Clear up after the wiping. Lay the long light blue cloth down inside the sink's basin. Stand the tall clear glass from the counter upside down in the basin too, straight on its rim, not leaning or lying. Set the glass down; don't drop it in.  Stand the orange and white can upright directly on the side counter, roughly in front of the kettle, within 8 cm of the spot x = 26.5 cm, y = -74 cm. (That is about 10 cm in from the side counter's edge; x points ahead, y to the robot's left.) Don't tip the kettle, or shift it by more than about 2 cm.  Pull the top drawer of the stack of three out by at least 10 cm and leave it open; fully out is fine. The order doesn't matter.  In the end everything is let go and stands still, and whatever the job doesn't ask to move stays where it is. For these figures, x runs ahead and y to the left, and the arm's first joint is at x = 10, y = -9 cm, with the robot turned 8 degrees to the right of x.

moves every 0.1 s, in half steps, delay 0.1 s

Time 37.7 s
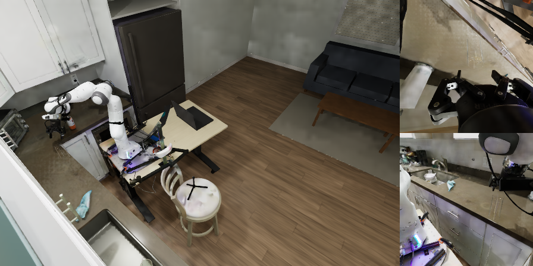C542 R203822580494586449600504495087e319725607

R507500499511508491500
R506506497506508491500
R504508496500508492500
R504510496500506492500
R503510494499506493500
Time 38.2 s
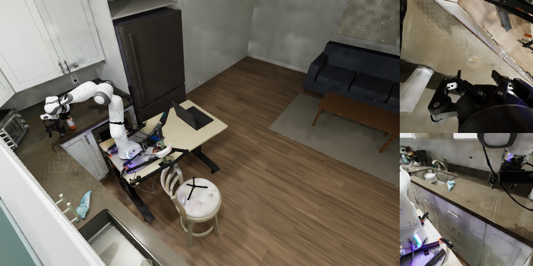C542 R204820580494589455600503494087e322725607

R503510494499506493500
R503510494499504493500
R504510496500502494500
R503508497
R501504499
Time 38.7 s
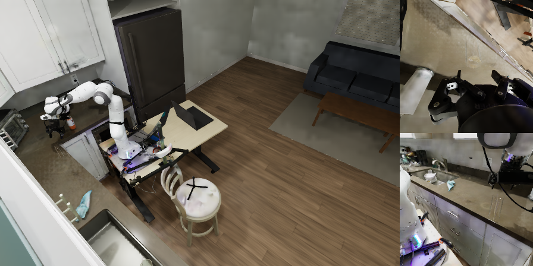C542 R204821579495589455600501491087e321725607

hold
hold
R500496503
R500496503
R500496500
